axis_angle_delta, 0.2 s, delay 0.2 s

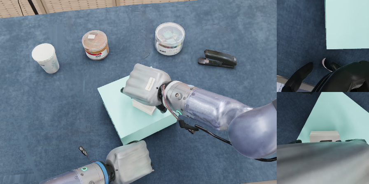R 393 -9 123, 0 -1 -100, 57 82 -1, 89, tips -16 73 139, -23 147 146, -31 82 98, -43 82 79, -60 84 69. L 248 43 16, 0 0 -100, 37 -93 0, 30, tips 0 87 124, 15 113 152, 20 80 97, 33 81 78, 48 86 68. Camera 131 16 633, 49 -1 -87, -6 -100 -2

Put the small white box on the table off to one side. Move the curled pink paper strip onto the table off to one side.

right position: 0.0 0.0 -0.8; gripper: 4.4; thumb: 0.3 1.3 -1.2; index: -0.2 -1.8 0.0
left position: -0.1 0.0 -1.1; rotation: 0.55 -0.84 0.00 0.1; gripper: 0.4; thumb: -0.1 0.4 -1.0; index: 0.1 -1.1 -0.5
